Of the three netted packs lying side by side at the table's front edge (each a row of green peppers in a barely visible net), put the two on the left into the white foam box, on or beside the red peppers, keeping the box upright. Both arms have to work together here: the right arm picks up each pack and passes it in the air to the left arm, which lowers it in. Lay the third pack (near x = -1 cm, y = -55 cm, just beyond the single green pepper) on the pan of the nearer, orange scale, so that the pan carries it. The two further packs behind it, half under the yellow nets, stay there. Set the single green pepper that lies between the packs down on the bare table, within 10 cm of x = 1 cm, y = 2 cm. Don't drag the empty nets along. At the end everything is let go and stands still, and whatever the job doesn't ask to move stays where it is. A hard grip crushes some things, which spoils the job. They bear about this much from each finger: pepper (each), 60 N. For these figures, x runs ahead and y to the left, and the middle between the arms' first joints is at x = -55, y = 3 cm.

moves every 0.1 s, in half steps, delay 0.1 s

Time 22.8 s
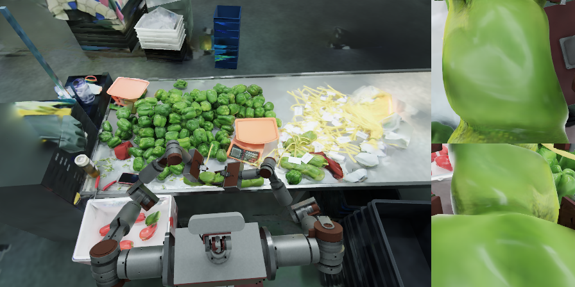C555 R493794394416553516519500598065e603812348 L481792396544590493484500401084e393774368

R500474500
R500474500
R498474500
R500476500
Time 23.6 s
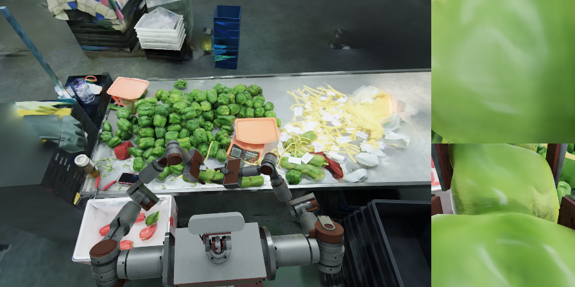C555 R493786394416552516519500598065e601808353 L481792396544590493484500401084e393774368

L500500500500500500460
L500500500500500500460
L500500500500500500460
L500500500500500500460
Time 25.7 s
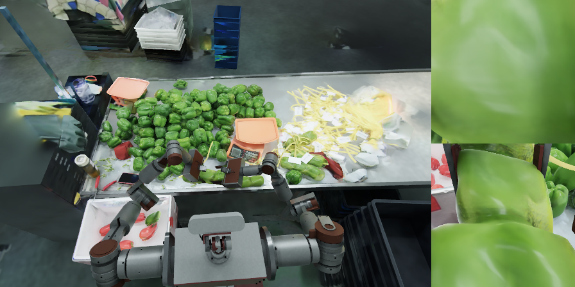C555 R494783394416552517519500598084e601807355 L481793396543590493484500401066e393774368

R514478499
R514478499
R514476497
R514476499
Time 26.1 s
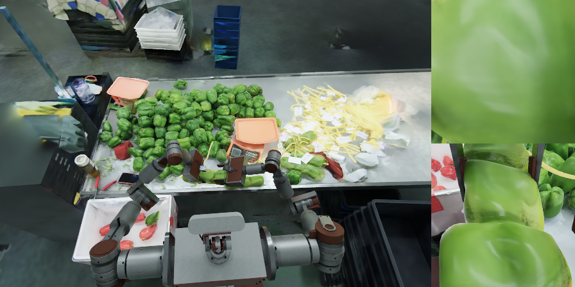C555 R497778393416552517519500598084e602805357 L481793396543590493484500401066e393774368

R514478499
R514478499
R508486499
R502496500
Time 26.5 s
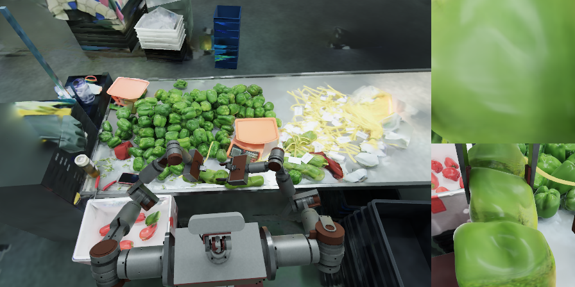C555 R500774393416552517520500598084e602803360 L481793396543590493484500401066e393774368

hold
hold
L492502501e496504498
L471508506496498498490e483516489
L441516510492496493490e464532477
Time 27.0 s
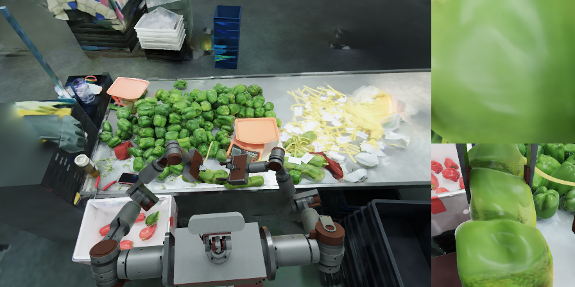C555 R500773393416551517520500598084e602802360 L479793397544590493484500401066e391775367

L411522514491494491490e446546464
L381534511491492489490e433556451
L357542506491490489490e422564436
L334548494491488489490e415564424
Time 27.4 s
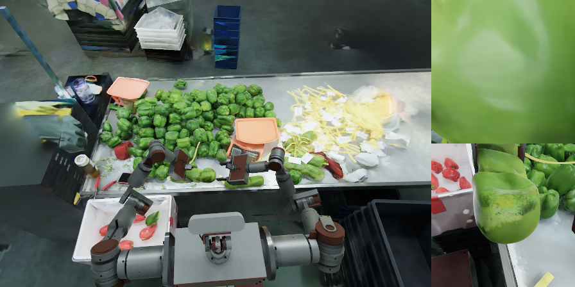C555 R500773393416551517520500598084e602802360 L458798399550586490488495401066e380784359

L317550481493486491490e410562409
L306554466494484496490e411556399
L303552448498486498490e414548392
L298544433502488500490e414536386
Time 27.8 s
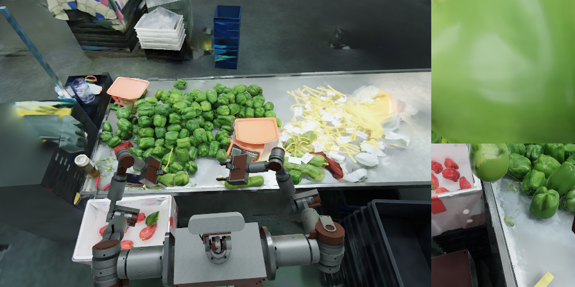C555 R500773393416551517520500598084e602802360 L419808395556582492498492400066e362796340

L309536418502488504490e422524388
L324524411503490508490e430514393
L340512408505494512490e439504401
L362504410503494512490e446496412
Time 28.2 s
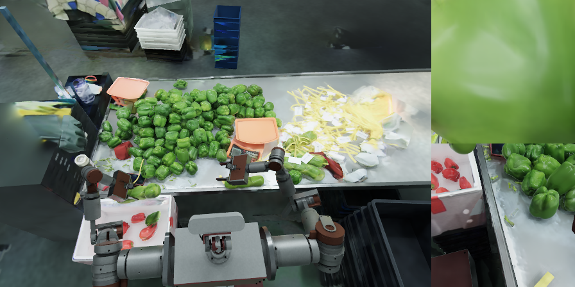C555 R500773393416551517520500598084e602802360 L379814378553585499505496400066e346801317

L386496418503496512490e455492423
L409492431503498512490e466490439
L435492449503500510490e475492456
L464494469e486494473
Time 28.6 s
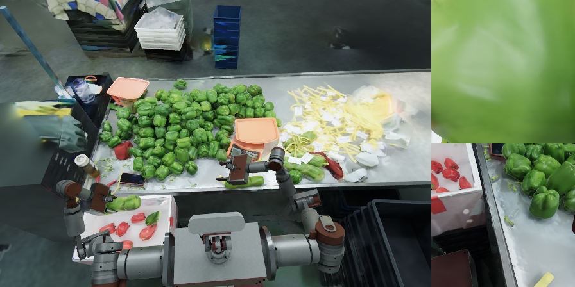C555 R500773393416551517520500598084e602802360 L356813361545589503507499400066e337800302

L487498489e495498490
hold
hold
hold
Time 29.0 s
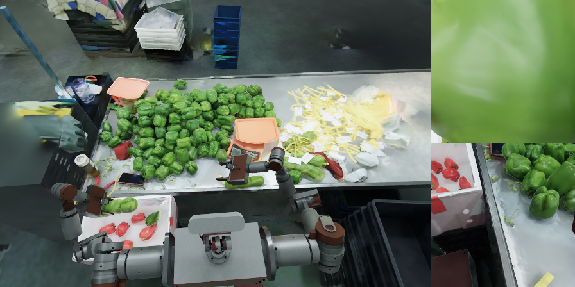C555 R500773393416551517520500598084e602802360 L353812359544590503507500400066e336799299

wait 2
L500514498e507508492
L503552492502498502490e522528472
L501600482e540548441
L499636462500496506490e556560416
L492652439499496512490e568560397
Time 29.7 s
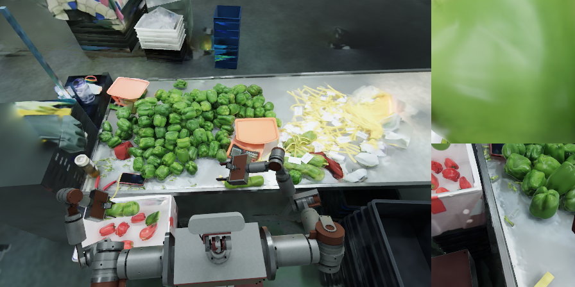C555 R500773393416551517520500598084e602802360 L352827357542591505508502400066e342805291

L488656415497498514490e572552385
L483638405495500516490e568536389
L482606411493500514490e555522410
L492562439495500508490e534510444
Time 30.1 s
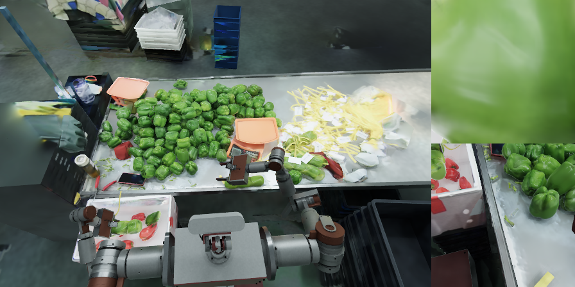C555 R500773393416551517520500598084e602802360 L349857339532595503508501400066e355815270

L498524476e514504477
L498506494
hold
hold
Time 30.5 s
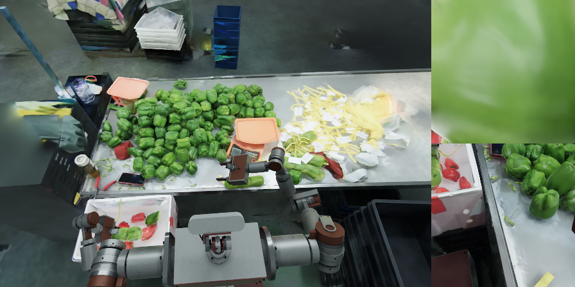C555 R500773393416551517520500598084e602802360 L349863334530595502508500400066e359816263

hold
L500508500
L500516500
L502518500
L502518500
L500518500
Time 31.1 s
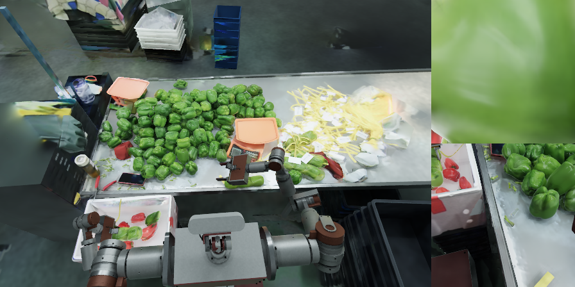C555 R500773393416551517520500598084e602802360 L348865335530595503508501400066e360816263

L500518500e516508505
L500518500e518510507
L502518500
L500514500
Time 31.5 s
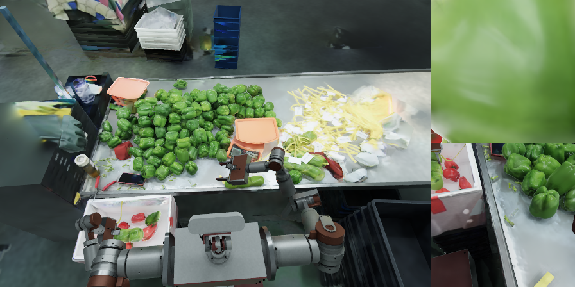C555 R500773393416551517520500598084e602802360 L349870334530595502507500400066e362818263

L500510500
L500506500498500500516
L500502500500500500516
L500500500500500500511
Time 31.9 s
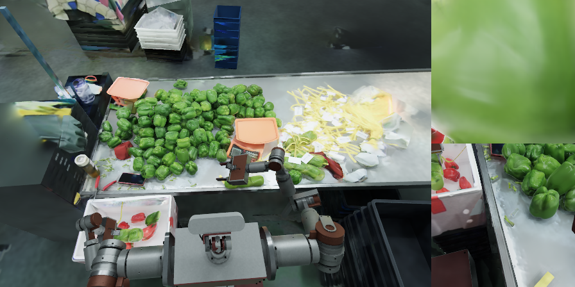C555 R500773393416551517520500598084e602802360 L348871334529596502507500400076e362818263

hold
hold
hold
L500488500
L500478500
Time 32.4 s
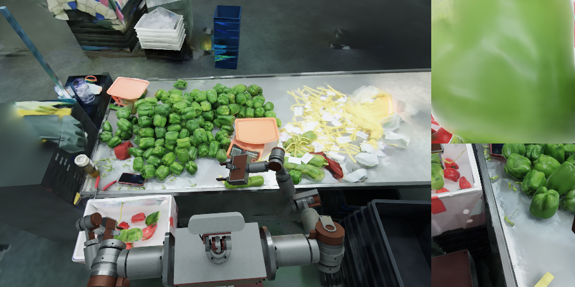C555 R500773393416551517520500598084e602802360 L348871334530595502507500400082e362818263

L502474500e505504512
L500472500e507506515
L500472502
L500474500
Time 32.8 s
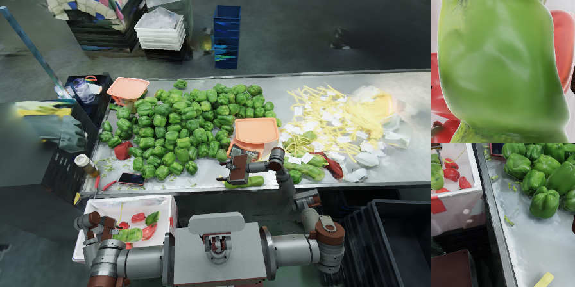C555 R500773393416551517520500598084e602802360 L348866334530595502507500400082e362818265

L500474500
L500472500
L500472502
L500474502e507504521
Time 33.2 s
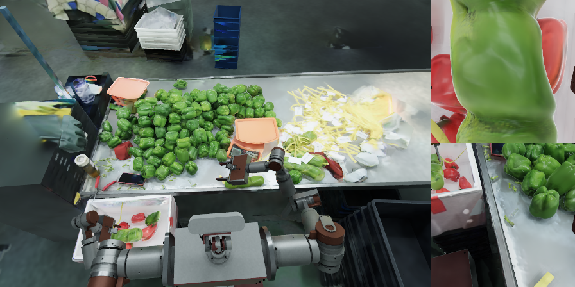C555 R500773393416551517520500598084e602802360 L349860334530595502507500400082e362818267

L498484500e509506517
L500496500
hold
hold
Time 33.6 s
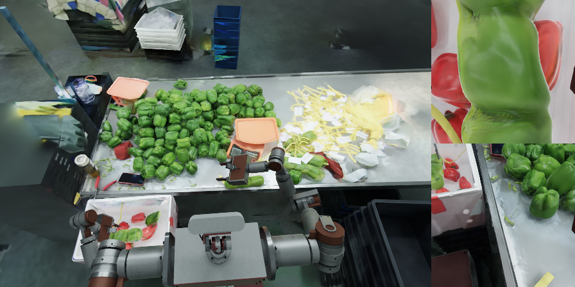C555 R500773393416551517520500598084e602802360 L348857334530595502507500400082e361818270

hold
L501490512e493498510
L507460543502498494500e471490536
L513422575507498488500e445476564
L516390589507500484500e428462585
L514368585503502484500e417446596
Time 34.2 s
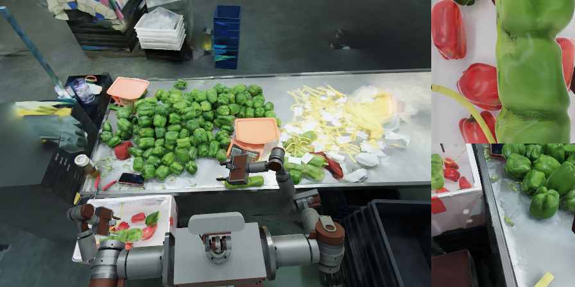C555 R500773393416551517520500598084e602802360 L351845345536593505509502400082e354815278

L509360569501504488500e417434592
L505370548499504492500e428432579
L502396528e446442556
L499434514e465462534
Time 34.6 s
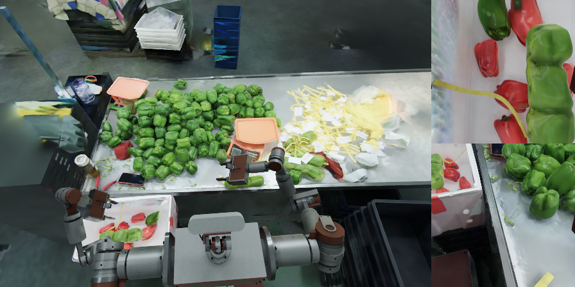C555 R500773393416551517520500598084e602802360 L353818358544590504508501400082e339803295

L498476504e487486511
L500494500
hold
hold
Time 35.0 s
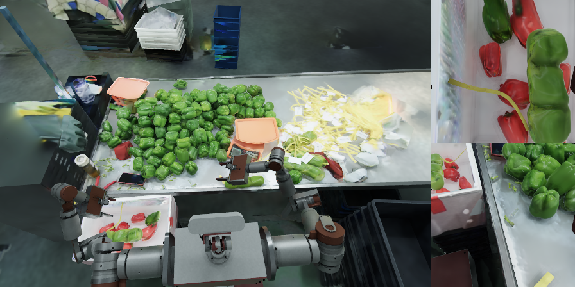C555 R500773393416551517520500598084e603802360 L352813359543590504508501400082e336799299

hold
R506516504502498496500e510498501
R525556516503492482500e533490508
R558600532502484466500e561476518
R593628547501480456500e585464522
R626640555500482450500e599456521
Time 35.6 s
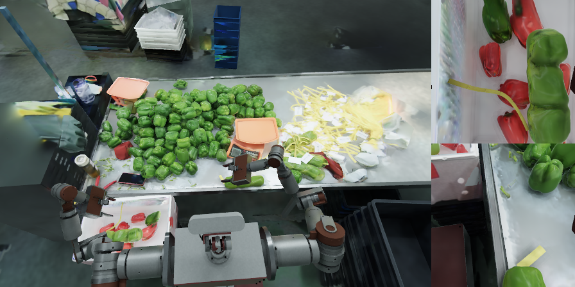C555 R508789397425565511510495599084e612799362 L353813359543590504508501400082e336799299

R648632555495484454500e599452513
R651610547493486461500e592456507
R632580536492490471500e574462501
R583544520495494484500e542476499
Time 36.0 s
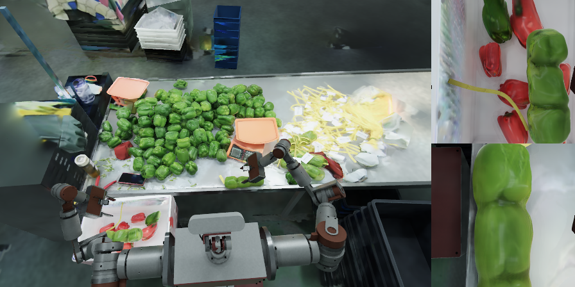C555 R537814407448586500496497600084e630791364 L353813359543590504508501400082e336799299

R535516509496498494500e516490501
R506502502
hold
hold
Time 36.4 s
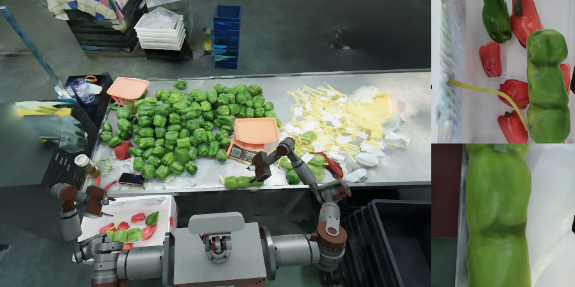C555 R545818410453588498494500600084e635788364 L353813359543590504508501400082e336799299

hold
L506502506498500498500e502500506
L524506522496500494500e509504519
L553508542497500492500e520508535
L580510560497502490500e530510552
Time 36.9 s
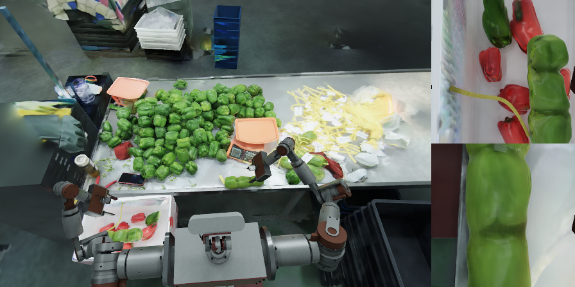C555 R545818410453588498494500600084e635788364 L356813362546589502508499400082e337799302

L605508574497504488500e541510567
L630502586495504488500e550508582
L654492589495506488500e559500595
L672482589497508490500e569492603
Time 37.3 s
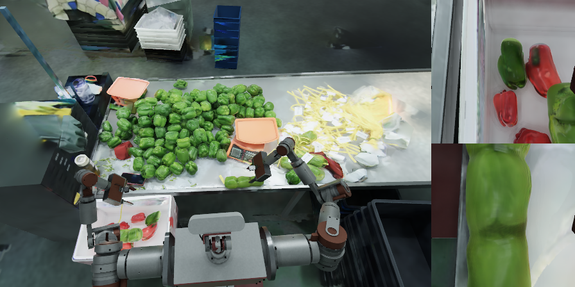C555 R545818410453588498494500600084e635788364 L381815378554584498505494400082e346801318

L690472584496512494500e576480612
L699460573498514498500e582468614
L702450559502514502500e588456613
L696450538504514506500e589448603
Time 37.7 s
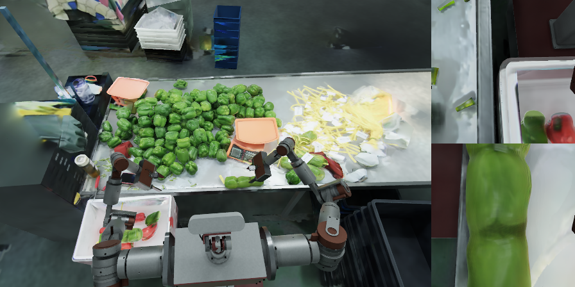C555 R545818410453588498494500600084e635788364 L422808394556582491497491400082e363796340

L685448523505514508500e588442593
L670450508507512509500e584438580
L652454499509512511500e579436568
L629462493511510511500e572440555
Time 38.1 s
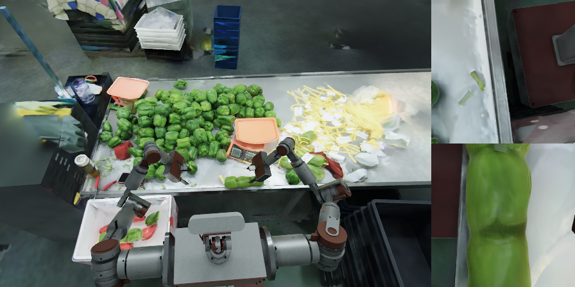C555 R545818410453588498494500600084e635788364 L460798398550586489489494401082e381784359

L603470489511508509500e559450540
L571480489508506507500e542462527
L541488493506502504500e525476516
L514494499e508492505
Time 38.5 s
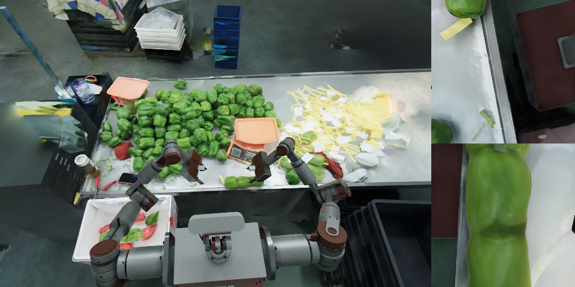C555 R545818410453588498494500600084e635788364 L480793396544589492484499401082e392775367

hold
hold
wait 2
R494510498500504500500
R490520497500506500500
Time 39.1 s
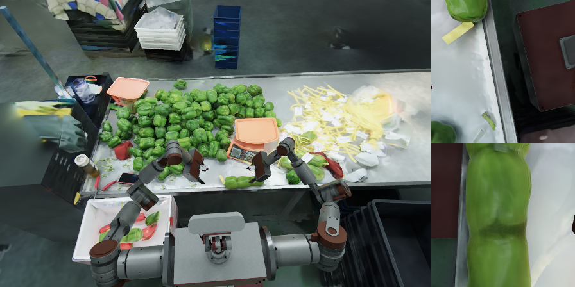C555 R545818410453588498495500600084e635788364 L481792396544590493484500401082e393774368

R488526497500506500500
R490526499e479530484
R494526500500504498500e477532482
R494528496
